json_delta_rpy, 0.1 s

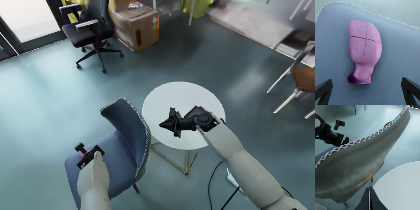R 528 36 808, 18 89 -43, 98 -20 0, 1. L 447 440 567, 31 40 -86, 79 -61 0, 89. Base. Camera 160 58 1471, 59 0 -80, 0 -100 0

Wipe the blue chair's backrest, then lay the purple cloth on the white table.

{"right": {"grip": 0.02}, "left": {"position": {"x": -0.6, "y": -0.3, "z": -1.3}, "rotation": {"roll": -0.1, "pitch": 0.2, "yaw": 0.0}}}
